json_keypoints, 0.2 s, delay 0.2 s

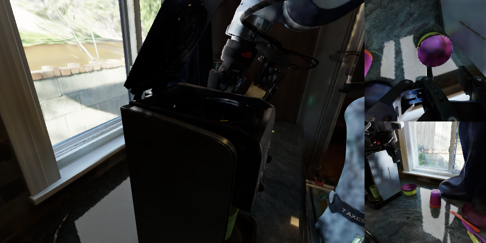R 376 58 280, 29 11 -95, 28 94 20, 40. Camera 240 538 446, 41 -83 -39, -90 -44 0
{"arm": {"points": [340.8, 45.0, 394.1, 367.7, 30.3, 274.3, 384.6, 86.6, 286.1]}}

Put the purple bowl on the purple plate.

{"arm": {"points": [378.0, 26.0, 337.1, 394.9, 16.8, 214.9, 417.7, 70.4, 228.7]}}
